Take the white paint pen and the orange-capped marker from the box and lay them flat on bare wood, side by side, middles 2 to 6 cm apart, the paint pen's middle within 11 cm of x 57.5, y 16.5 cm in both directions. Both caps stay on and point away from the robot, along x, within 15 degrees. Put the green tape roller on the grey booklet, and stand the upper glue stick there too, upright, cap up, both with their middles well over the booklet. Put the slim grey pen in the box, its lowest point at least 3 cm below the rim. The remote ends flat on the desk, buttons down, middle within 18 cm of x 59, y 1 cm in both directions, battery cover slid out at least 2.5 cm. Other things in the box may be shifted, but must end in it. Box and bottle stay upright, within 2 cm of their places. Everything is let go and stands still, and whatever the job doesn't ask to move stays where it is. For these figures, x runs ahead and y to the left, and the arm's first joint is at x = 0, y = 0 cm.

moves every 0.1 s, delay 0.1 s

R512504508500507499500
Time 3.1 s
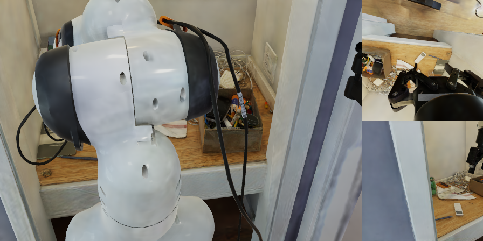C539 R454669476488598519404493472087e483568354

R525508515501515499500
R537512522501521498500
R544515527501524497500
R535512522501519497500
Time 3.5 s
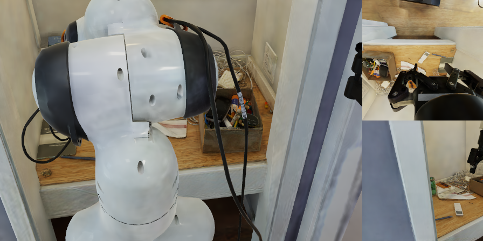C539 R461672480491597521401494488087e483568356

R533511524501520497500
R534510526501521497500
R529507523501518498500
R532509524501519498495
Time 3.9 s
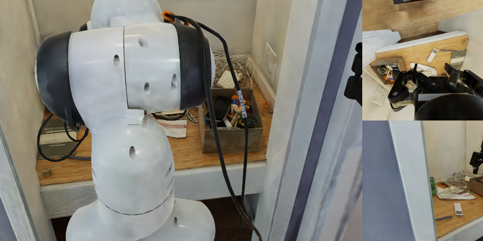C539 R472676486497597522401495509087e482568362

R535510526501521497495
R529508523501518497495
R531509525501519497500
R534510527501521497500
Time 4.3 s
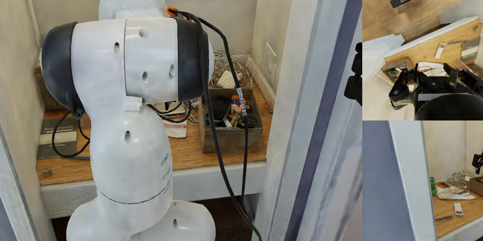C539 R480678491502597523403496526082e482568367

R529508523501517497500
R532510525501519497500
R534511527501521498500
R529509524501518498500
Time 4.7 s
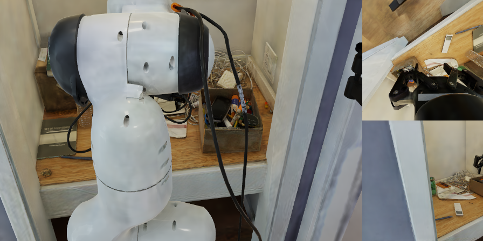C539 R489681496508597522410498544082e483569374

R532510526501519498489
R536511527501521497489
R531509524501517497491
R535511525500519497500
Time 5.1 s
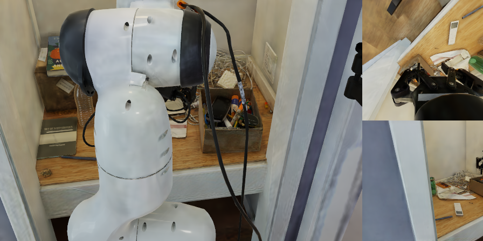C539 R498684502514597521420498560071e484571381

R538511526500521497500
R532509522500518498500
R535510523500519497500
R538511524499521497500
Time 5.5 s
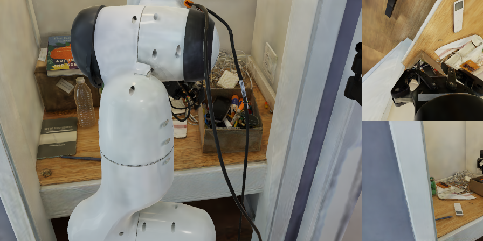C539 R506688507518597519432498573071e486573389

R532509520499518497500
R535510522499519497500
R538511524499521497500
R533509520499518497500
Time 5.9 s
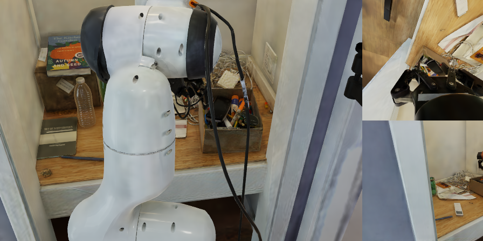C539 R515691513522596516448498585071e488577397

R536511522499519497500
R539512523499521496500
R534510520499518496500
R536512521499518496500
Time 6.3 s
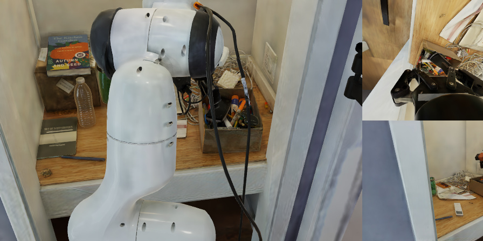C539 R526694518526596511466498594071e489582405

R539514521499519497500
R539514520499519497500
R542517519498518498500
R541519517498516498500
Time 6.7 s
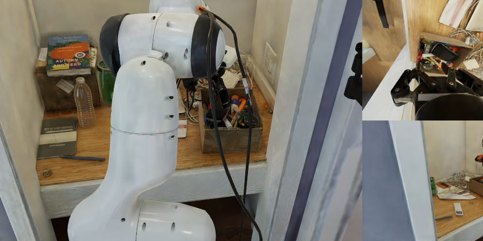C539 R536698522530595507481499598071e491587412

R537519516499514499500
R532518514499513500500
R522513511499510501500
R517510509499508501500
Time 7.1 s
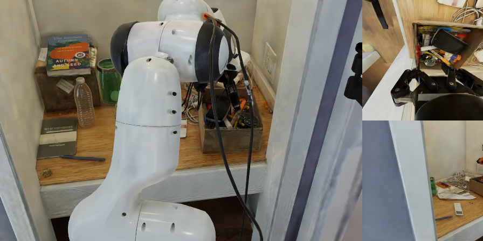C539 R546703525532595503492499600071e494593418

R514508507499506501500
R513507505499506501500
R512506504499505501500
R511506503499505501500
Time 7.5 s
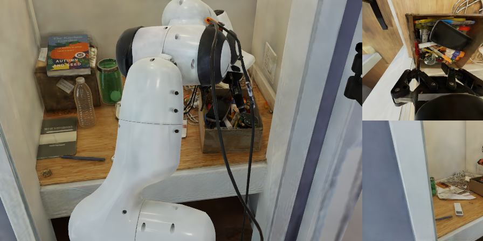C539 R550705527532595502496500600071e495597421

R510506502499505501500
R509506502499505502500
R509506502499505502500
R507504502500504502500
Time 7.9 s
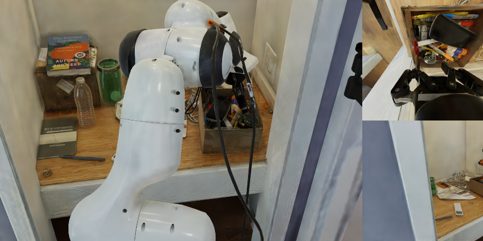C539 R553707527532595501498500600071e496599422

R505503502500503501500
R502502501499503501500
hold
hold
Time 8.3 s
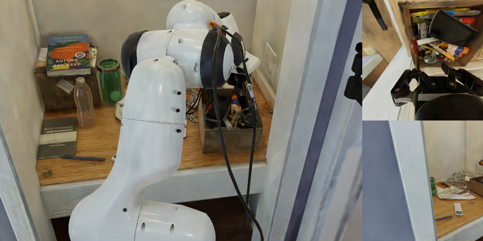C539 R554707528532595501499499600071e497600423

hold
hold
hold
hold
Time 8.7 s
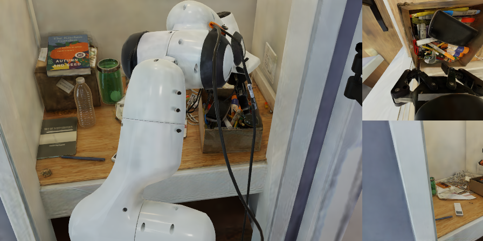C539 R554707528531595499501500600071e497600423

hold
hold
hold
hold
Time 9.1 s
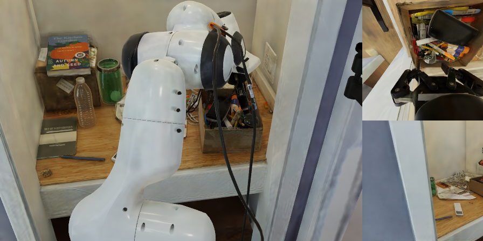C539 R554708527531595499502501600071e497602424

R503510501
R507521502
R507521503
R508524504501500501500
R508522506
R508520507
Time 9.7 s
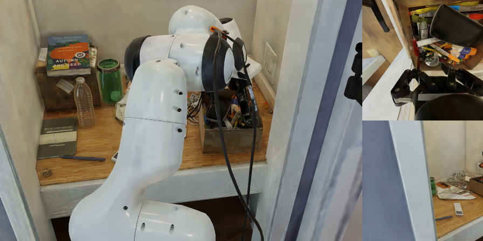C539 R556715527530595497503502600071e498604426

R507516507
R506514507
R505512506
R504510506
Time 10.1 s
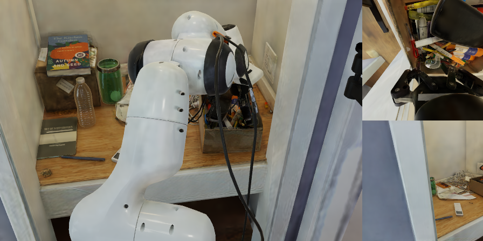C539 R557720527530595497503502600071e499607428

R504510505
R504508505
R504508505
R504508505
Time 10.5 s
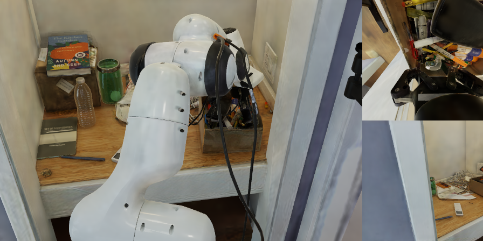C539 R558722527530595497503502600071e499609429

R503506505
R503504505
R502502505
R502502504
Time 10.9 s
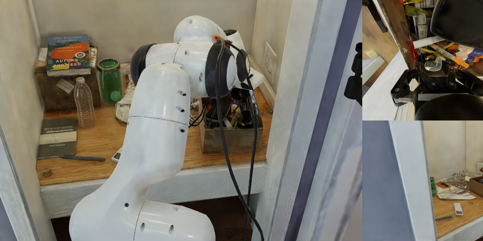C539 R558723528530595497504502600071e500609429

R502502504
R502502504
R501502503
R501502501
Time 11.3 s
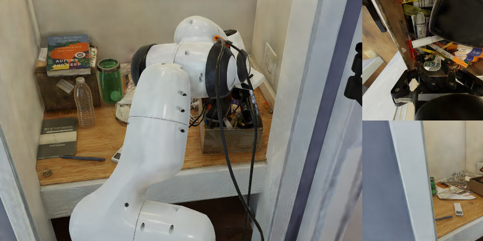C539 R559723529530595499503500600071e500610429

R500502500
R500502499
R500502499
R499502498
